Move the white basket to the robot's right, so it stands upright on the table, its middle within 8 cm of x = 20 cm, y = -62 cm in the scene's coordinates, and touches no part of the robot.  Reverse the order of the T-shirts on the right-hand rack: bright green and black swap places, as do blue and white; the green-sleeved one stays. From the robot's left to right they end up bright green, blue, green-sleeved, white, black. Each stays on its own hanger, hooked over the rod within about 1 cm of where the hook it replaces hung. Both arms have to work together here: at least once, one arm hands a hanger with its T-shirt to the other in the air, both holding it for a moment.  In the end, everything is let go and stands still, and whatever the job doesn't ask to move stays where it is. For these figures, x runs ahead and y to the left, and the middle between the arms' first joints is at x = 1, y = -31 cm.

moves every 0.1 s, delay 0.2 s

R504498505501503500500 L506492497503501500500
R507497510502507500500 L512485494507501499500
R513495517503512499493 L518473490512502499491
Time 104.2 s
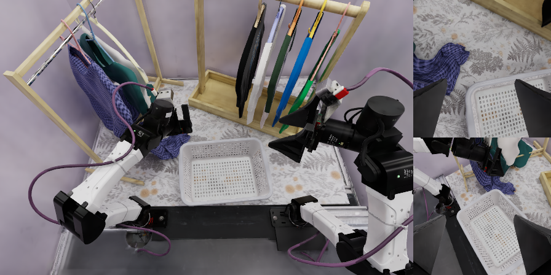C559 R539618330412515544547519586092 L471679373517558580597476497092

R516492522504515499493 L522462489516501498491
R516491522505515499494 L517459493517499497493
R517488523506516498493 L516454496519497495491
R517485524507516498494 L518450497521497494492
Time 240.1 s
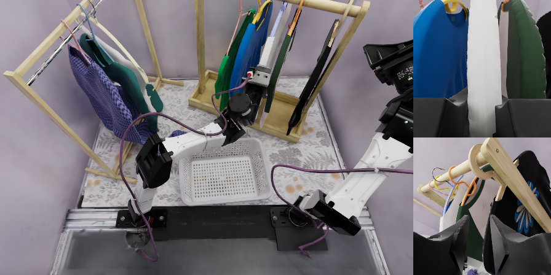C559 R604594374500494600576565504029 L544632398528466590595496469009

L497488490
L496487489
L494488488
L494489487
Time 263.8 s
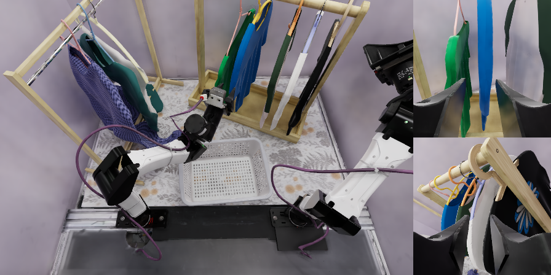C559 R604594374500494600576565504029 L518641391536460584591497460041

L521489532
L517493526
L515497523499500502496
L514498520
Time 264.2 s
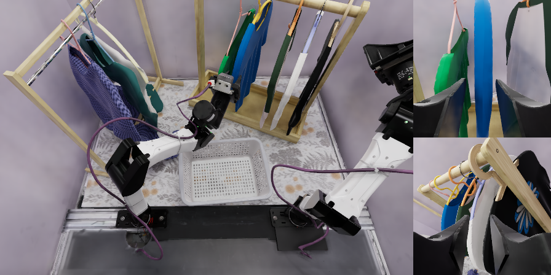C559 R604594374500494600576565504029 L523636400535459584592496460041

L513498517
L511498516
L510499514
L510498514
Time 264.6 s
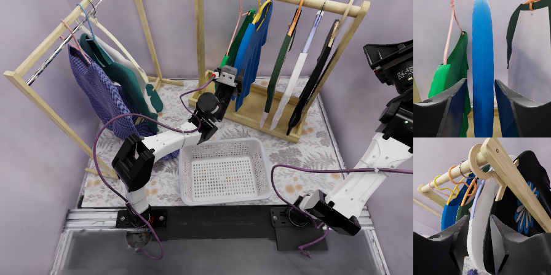C559 R604594374500494600576565504029 L525635405536460584592497460038

L509500511
L509501511499500501493
L508500511499500501493
L508499513499500500495
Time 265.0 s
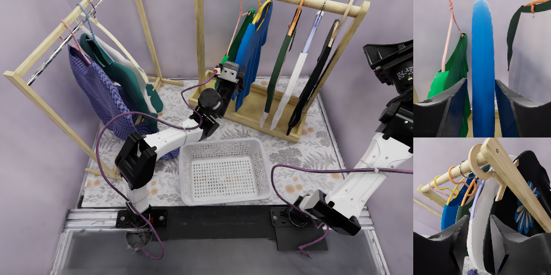C559 R604594374500494600576565504029 L526634407536460584592497460036

L507499513
L507501510
L507502507
L506502505
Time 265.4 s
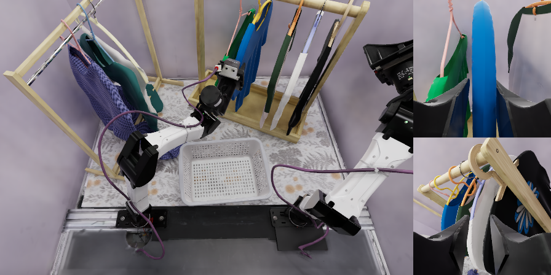C559 R604594374500494600576565504029 L527633409535460584592497460032

L506502505
L506501505
L506501505
L505502504499500501468
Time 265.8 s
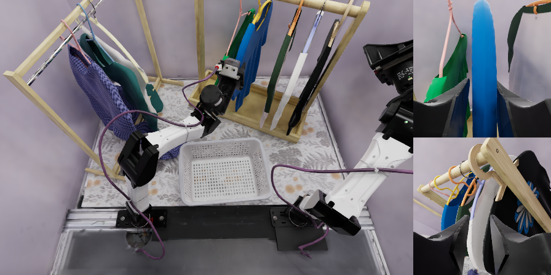C559 R604594374500494600576565504029 L527633409536460584592497460032

L503503502499500501468
L501502501499500501480
L500501501499499500487
L500501501499499500487
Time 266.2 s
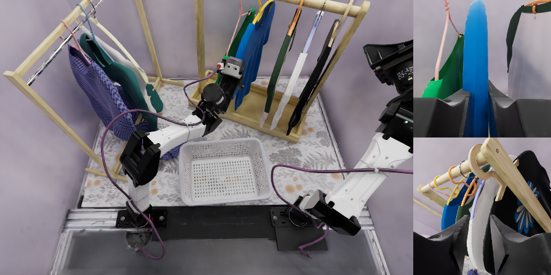C559 R604594374500494600576565504029 L529633410537460584591497459013

L499501501500499500487
hold
hold
hold
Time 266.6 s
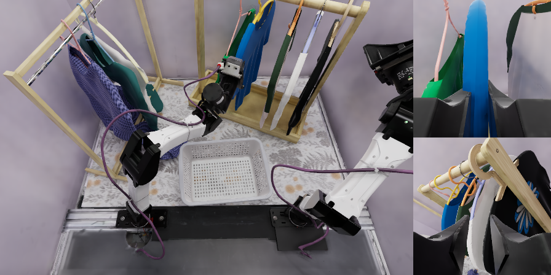C559 R604594374500494600576565504029 L529633410537461584591497459013

hold
L499497499
L498492497
L497488496
L497484495
L497485495
L497486495
L497487494
L497487494
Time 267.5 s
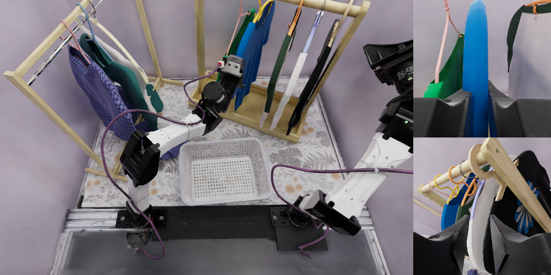C559 R604594374500494600576565504029 L529632411536462585591498460013

L497487494
L497487494
L497488494
L497488494
L497489495
L497490496
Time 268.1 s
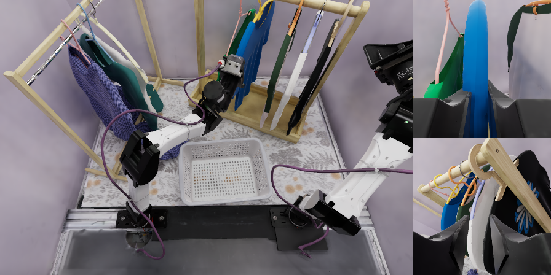C559 R604594374500494600576565504029 L529632410536463585592498460013

L497490497
L498491497
L498491497
L498491498
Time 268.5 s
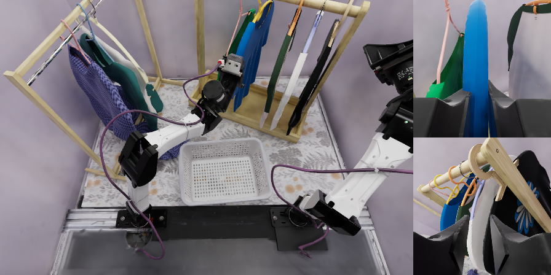C559 R604594374500494600576565504029 L528631410536463586592498460013

L498492498
L498491498
L498492498
L498492498
L498492498
L499493498
L499494498
L500496499
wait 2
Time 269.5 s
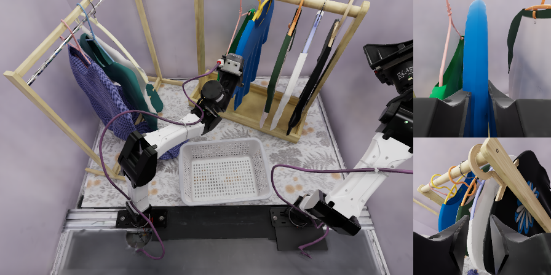C559 R604594374500494600576565504029 L528630409536461585592497460013

hold
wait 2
L504499497498499502490
L507497493496497503490
L515498490496496503490
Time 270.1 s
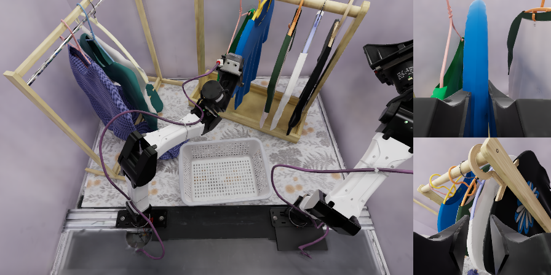C559 R604594374500494600576565504029 L528629409536461585592497460013

L521503489496496504490
L526506490497497503490
L528510493498497503490
L522519501497497504490
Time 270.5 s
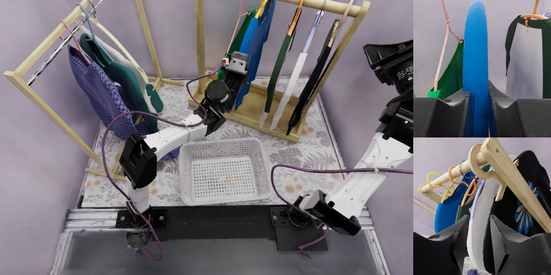C559 R604594374500494600576565504029 L532623404533461586593496462013

L522530506496497506490
L523531507496499506490
L524527505496500505490
L521525504496500505490
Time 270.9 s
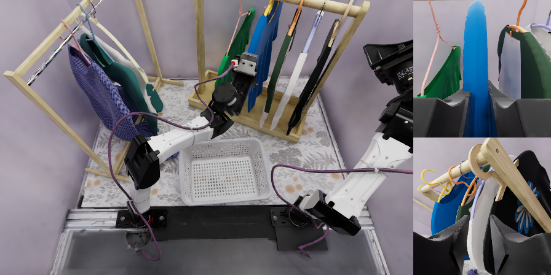C559 R604594374500494600576565504029 L537622401532460586593496463013

L516526506496500505490
L513527508496499506490
L512533511496499506490
L512536512496499506490
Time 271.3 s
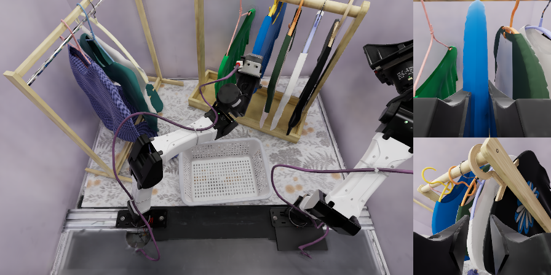C559 R604594374500494600576565504029 L539621399533459585592495462013

L513538512496500506490
L513540512496500506490
L513544513496500506490
L513547513495499507490
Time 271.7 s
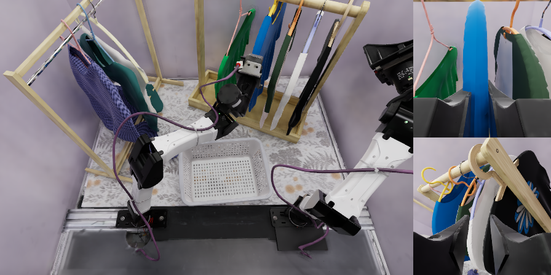C559 R604594374500494600576565504029 L539620399532459585593495463013

L513547513495500507490
L513546513495500508490
L513544513495500508490
L513543513495500508490
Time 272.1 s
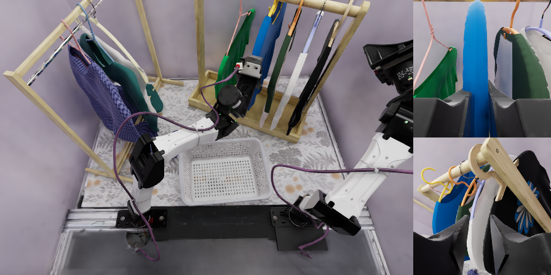C559 R604594374500494600576565504029 L540621399532458585593494463013

L512543513494500508490
L513544513494500508490
L512541512494500508490
L508530509496500506490
